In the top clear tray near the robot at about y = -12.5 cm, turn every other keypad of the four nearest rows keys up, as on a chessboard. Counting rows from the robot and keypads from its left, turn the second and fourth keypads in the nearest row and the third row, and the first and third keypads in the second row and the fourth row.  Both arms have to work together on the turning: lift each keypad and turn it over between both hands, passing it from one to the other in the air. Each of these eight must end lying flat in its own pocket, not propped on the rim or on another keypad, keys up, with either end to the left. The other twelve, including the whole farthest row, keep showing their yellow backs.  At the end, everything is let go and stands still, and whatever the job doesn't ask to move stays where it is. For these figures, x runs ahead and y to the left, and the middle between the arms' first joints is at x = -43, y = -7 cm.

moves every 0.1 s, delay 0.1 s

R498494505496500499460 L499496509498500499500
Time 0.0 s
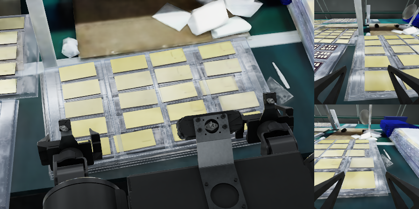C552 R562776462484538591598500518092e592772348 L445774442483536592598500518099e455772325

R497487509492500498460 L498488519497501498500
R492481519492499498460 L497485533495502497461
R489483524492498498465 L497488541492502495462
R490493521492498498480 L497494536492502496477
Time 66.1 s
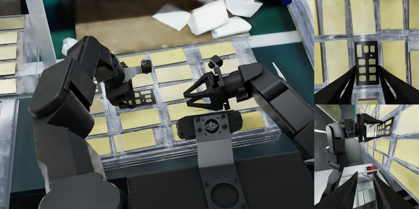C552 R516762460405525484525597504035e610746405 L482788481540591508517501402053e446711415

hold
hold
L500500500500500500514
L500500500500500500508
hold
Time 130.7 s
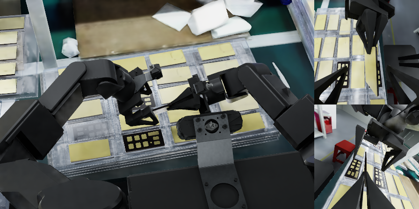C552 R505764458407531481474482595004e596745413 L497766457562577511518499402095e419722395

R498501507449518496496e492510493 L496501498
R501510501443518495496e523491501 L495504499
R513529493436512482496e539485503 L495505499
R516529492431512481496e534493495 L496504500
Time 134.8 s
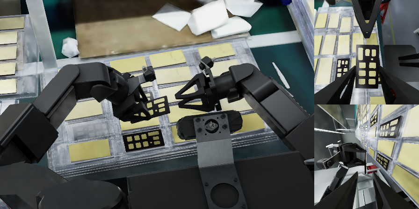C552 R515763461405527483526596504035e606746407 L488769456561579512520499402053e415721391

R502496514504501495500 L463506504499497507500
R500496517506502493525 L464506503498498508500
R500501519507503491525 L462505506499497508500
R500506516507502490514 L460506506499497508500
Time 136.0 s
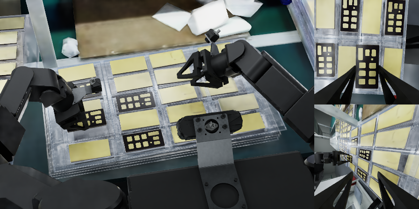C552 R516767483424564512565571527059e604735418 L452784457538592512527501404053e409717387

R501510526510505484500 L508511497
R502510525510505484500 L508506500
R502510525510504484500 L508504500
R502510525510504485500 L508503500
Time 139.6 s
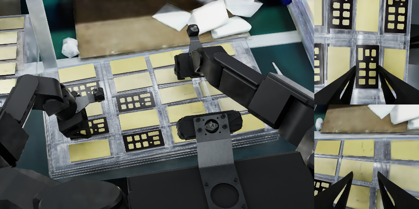C552 R519786505469581549594518529059e585730427 L454788457539591511526501404060e410719387

R497503496 L501502499500500500509
R497502497 L500504499
R498503497 L500507497
R499504497 L501509494
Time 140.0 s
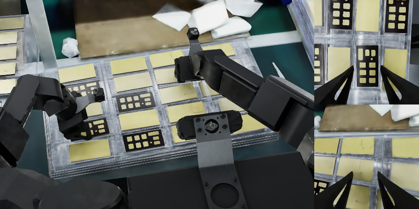C552 R519787504469581550594518529059e585731427 L454788457539591512526501403064e410720387

R500505497 L502510492
R500505498 L502513490
R497506498 L501515488
R496507497 L501517486
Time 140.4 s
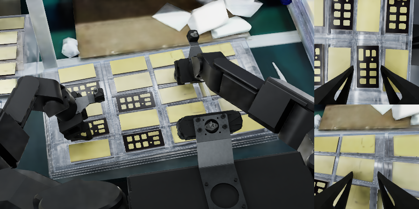C552 R518788504469580550594518530059e585731426 L454788457540591513527502404065e410720386

R494507496 L500517486
R493507495 L501517486497500501500
R491507494 L501517486497500501500
R489506494 L501517486497500501500
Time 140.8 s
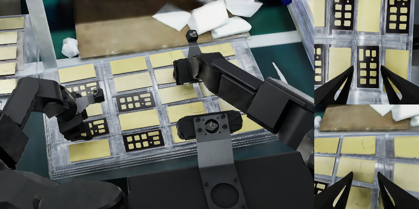C552 R517788504469580552594517529059e584731426 L454788457540590515527504404065e409720385

R488505493 L501517486496501501500
R486505492 L502517486496501501500
R484504492 L502516486497501501500
R485504493 L502516486497501500500
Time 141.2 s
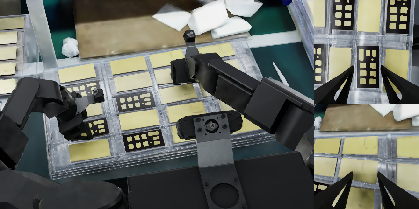C552 R516788504470580552594517528059e583732427 L454788457540590515527504404065e409721385

R484503493 L502516486496501500500
R482503492 L501517486496500501500
R482503491 L502516486496500501500
R483502491498498501500 L502516486496501500500
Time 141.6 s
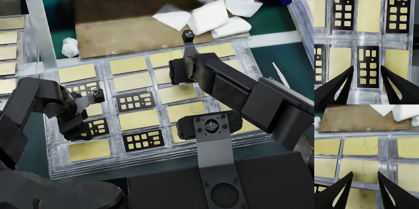C552 R515788505471580552595516527060e582731427 L454788457540591515527504404065e409721385

R483502491498497501500 L502517486496501500500
R483502491499497501500 L501517487496500500500
R483502491499497501500 L501516487496500501500
R483502491499497502500 L501516486496500501500
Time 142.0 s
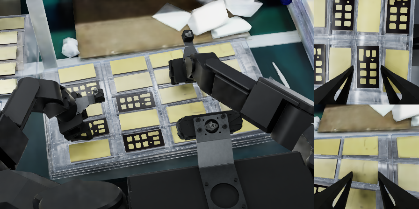C552 R515788505472580552595516527060e581731427 L454788457540590515527504404065e409721385

R483502491498497502500 L502516486496501500500
R483502490498497502500 L502517486496501500500
R483502491499497502500 L501516487496500500500
R481501490498497502500 L501516487496500501500
R479500490498496502500 L501516487496500501500
R478496492499496502500 L502516486496501500500
R477492494499496502500 L502516486496501500500
R476486495499497502500 L502516487496500500500
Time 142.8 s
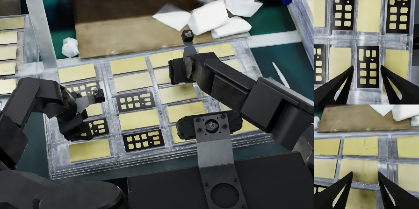C552 R515788505472581552595516527060e581731427 L454788457540590515527504404065e409721385

R475481497499497502500 L501516487496500500500
R475476498500496503500 L502516486496500500500
R475471500501496503500 L502516487496500500500
R476472498501495503500 L501517486496501501500
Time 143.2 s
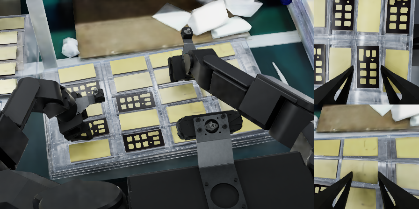C552 R515785505474583550596515525060e580729428 L454788457540590515527504404065e409721385

R477475497502495504500 L502516486496501500500
R479480496502495504500 L502516486496500500500
R479483495502496504500 L501516487496500501500
R480485496501496503500 L502516486496501500500
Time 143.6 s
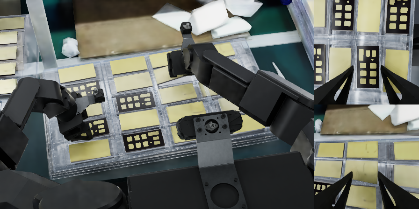C552 R514782505474582550596515525060e581728429 L454788457540590515527504404065e409721385

R480486496501496503500 L502516486496501500500
R480487496501496503500 L501516487496500500500
R480488495501496503500 L501516487496500501500
R480488495501496503500 L502516487496500500500
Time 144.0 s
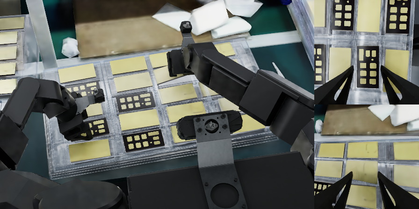C552 R514781506473582550595515526060e581728429 L454788457540590515527504404065e409721385

R480488496501496503500 L502516486496501500500
R481489495501496503500 L502516486496501500500
R481489495501496503500 L501516487496500500500
R481487494501497503500 L501516487496500501500
R481485493501498503500 L501516487496500501500
R482487491501500503500 L502516486496501500500
R484491488501501503500 L502516486496501500500
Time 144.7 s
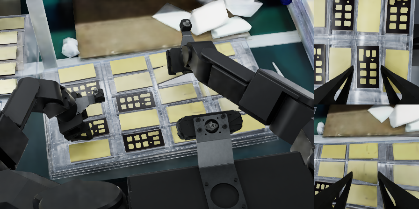C552 R514779505474582552596516523061e580728429 L454788457540590515527504404065e409721385

R485494487501503503500 L502516487496500500500
R487500485500504502500 L501516487496500501500
R489506483498506502500 L502516486496500500500
R489506483498507503500 L502516486496501500500
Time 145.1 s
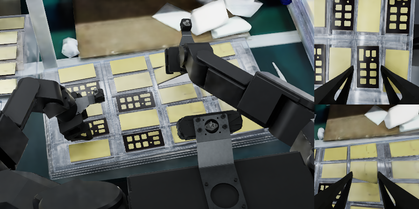C552 R514778503481581556598514513061e579730428 L454788457540590515527504404065e409721385

R488506484499507503500 L501517486496501501500
R487506484499508503500 L502516487496500500500
R486507484499508503500 L502516487496500500500
R485508484499508503500 L502516486496501500500
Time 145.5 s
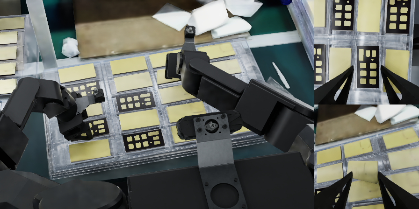C552 R516780500490580559599514498061e577733426 L454788457540590515527504404065e409721385

R486509485499506504500 L502516486496501500500
R486509487499505504500 L501516487496500501500
R492508489498502503500 L501516487496500501500
R496507492498498503500 L502516486496501500500
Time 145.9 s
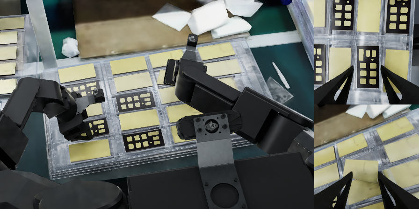C552 R517785497495580559598515489061e575737423 L454788457540590515527504404065e409721385

R501503495499498503500 L501511489496501500500
R507500496 L501506493496500500500
R512497498 L499502497497500501500
R514495499 L499497501
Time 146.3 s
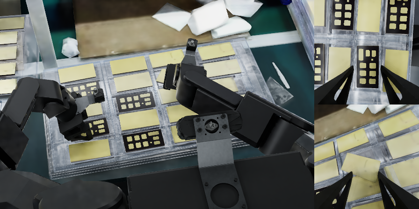C552 R516785495491580559598517492060e577738422 L454788457540591513527502404065e409720386

R515488501 L498488505
R513484502 L498482508
R507484504500494499500 L500474508499499499500
R504486505500487498500 L501474504498498497500
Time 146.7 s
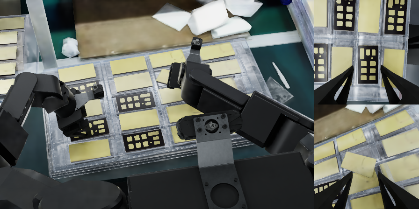C552 R517781493487582556598517498060e582737423 L454781458541590511529499404065e409718387

R510488507501485497513e523490504 L499481500494495495472
R511492506500484497513e523491503 L498484498490491492472
R510495506500484497508 L494487499489489493485
R509494508500484497500 L495487498488488492500
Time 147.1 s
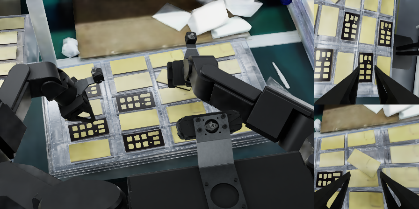C552 R516779493474583550596514526072e587733425 L459773458554584503537480409035e409715389

R509494510499484496500 L496489496488489493500
R510496510499485496500 L495489496489489493500
R514500512499486495500 L498489496489489492500
R516503511498486495500 L500490494489489492500
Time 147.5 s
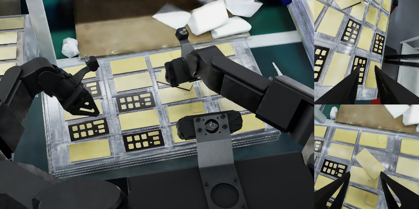C552 R513777494464584541586512550072e591728427 L460769458563578500546462420036e409714389

R516502513499486495500 L504491493489490492500
R515501513499486495500 L507491491489491491500
R515502513499487495500 L510495490488491491500
R515502514499487495500 L509497489487491491500
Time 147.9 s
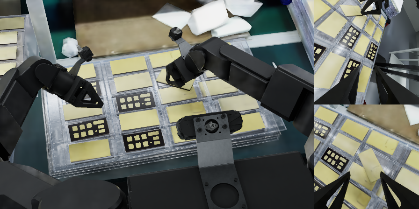C552 R513778495458586528567509574072e591720431 L465764457575566498551441438036e407715387

R514503514498486495500 L510495490488490490500
R512502514499486495500 L509495491489490491500
R508501514499487496500e481485509 L510496491489491490500e493500491
R505502512499486496500 L511494493489490490500e494501492
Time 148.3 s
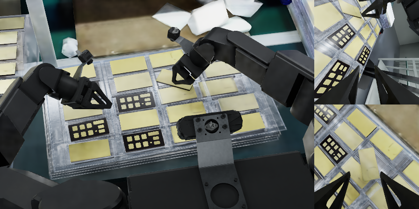C552 R514779496457589516547507588072e586714434 L470762456584554500549425455036e407717385

R507504512498488497500 L510498493488491492500
R511503515499489496500 L513496492489491490500
R514510512500496496500 L513501493488490490500
R515516508500504496500 L513499494489490489500e502522485
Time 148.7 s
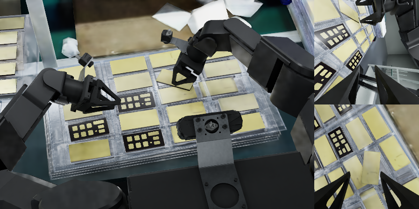C552 R513780498456590507529507595072e576710437 L476761455590543505543412480036e407721381

R511516500500503498500 L512499497489490490500e504527484
R510517497 L516499498489490488500
R510513498 L523497499490492487500
R510508501 L521497499492493489500
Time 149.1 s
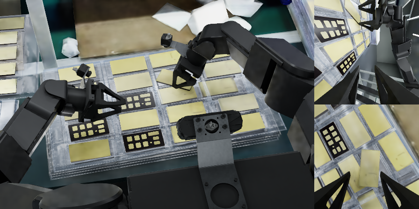C552 R513784496457590507530507595072e574710437 L480762456594532513532405499036e408728377

R509504503 L512498498495495494500e510525488
R509504502 L510500496497499497500e512526489
R509503502 L513497499500499496500
R509504502 L512497499
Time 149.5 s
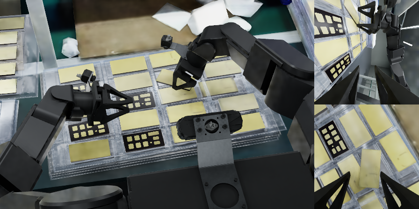C552 R513784497457590507530507595072e574710437 L484763455595527517526404506036e412736375

R509504502 L510498499e511514497
R509504502 L509500499e513517496
R508503502 L513496500500500495500
R506502502 L508501497
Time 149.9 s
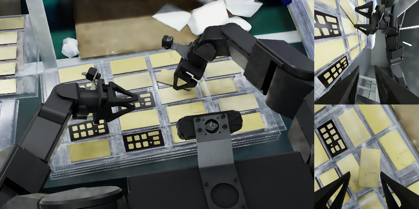C552 R515785497457590507531507595072e574710437 L487762457595526517526403505036e415740375

R502501501 L503502497
L501501497e503505497
L501501497e503505497
L503500498
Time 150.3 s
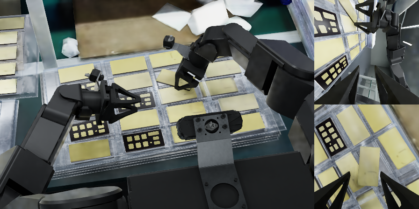C552 R515785497458590507531507595072e574711437 L488763456595527517526404506036e416741374

L502499498
L501499499
hold
hold
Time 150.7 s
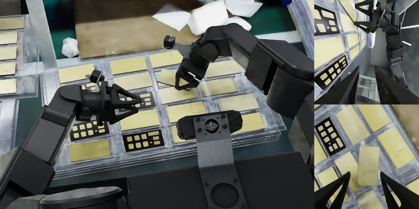C552 R515785497458590508532507594072e575711437 L488763456595526517526403505036e417741374

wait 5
R501501501501501500500
R501502502502503499500
R502503501502503499500
R499501499502502500500
R497501499
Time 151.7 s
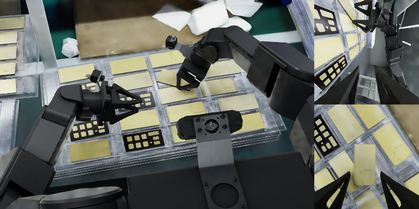C552 R517787499461591513538504592072e576712436 L488763456595526517526403505036e417741374

R496501497
R496502498
R496503498
R497504499
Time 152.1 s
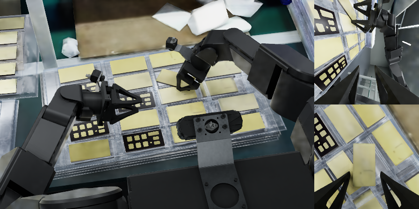C552 R517788499460591513538503593072e577713436 L488763456595526517526403505036e417741374

R499505499
R498504499
R500500500
R500500500500500500500
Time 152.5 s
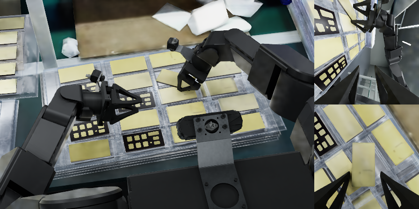C552 R518789499459590513537504593072e576713436 L488763456595526517526403505036e417741374

hold
hold
R499500499500500500473
R499500499500500500473
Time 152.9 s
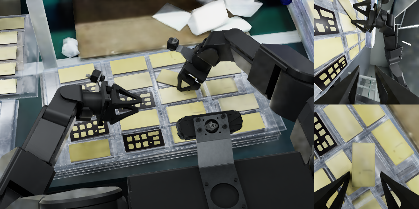C552 R517788499459590513537504593058e576713436 L488763456595526517526403505036e417741374

R498500499500500500484
R498501499500499500492
R499501499500500500492
R501501500500500499492
R501495501
R501491502
